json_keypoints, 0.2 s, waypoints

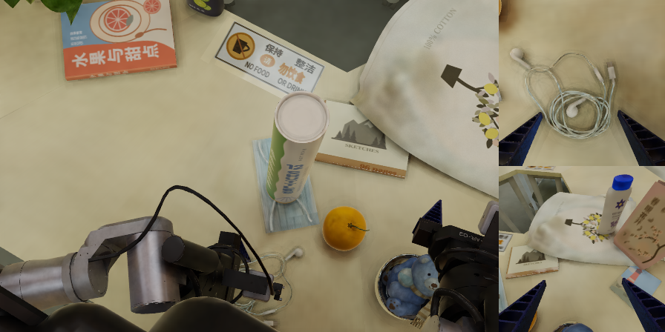R 437 -226 208, 79 11 -61, 15 -99 2, 103. L 188 31 15, 14 -45 -88, -96 -29 0, 103. Camera 145 -8 1110, 22 12 -97, 48 -88 0
{"right": {"points": [342.4, -238.9, 281.5, 427.4, -165.1, 207.0, 446.2, -287.0, 209.9]}, "left": {"points": [171.7, 85.2, 121.3, 129.0, 13.4, 15.3, 247.0, 49.3, 15.2]}}

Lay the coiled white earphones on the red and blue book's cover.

{"left": {"points": [170.1, 83.6, 120.4, 144.9, 16.9, 14.4, 228.5, 43.0, 14.3]}}
